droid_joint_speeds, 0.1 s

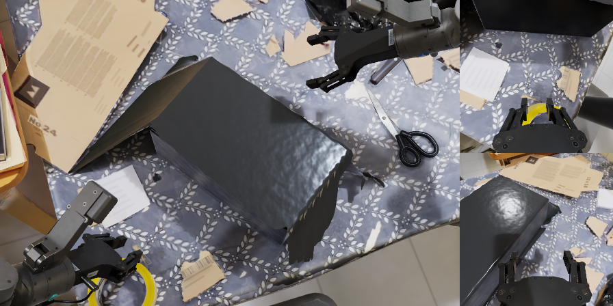R joints 52 50 -48 -69 32 17 65, 535 -219 156, 29 76 -58, 93 -36 0, 72. L joints -19 69 36 -119 -54 51 -28, 344 153 85, 19 -57 -80, -82 -53 19, 30. Camera 165 40 959, 31 -10 -95, -30 -95 0

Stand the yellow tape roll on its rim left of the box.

[0.01, 0.01, -0.03, 0.00, 0.02, 0.00, -0.01, 0.00, -0.36, 0.17, 0.33, 0.09, 0.79, -0.27, -0.78, 0.49]
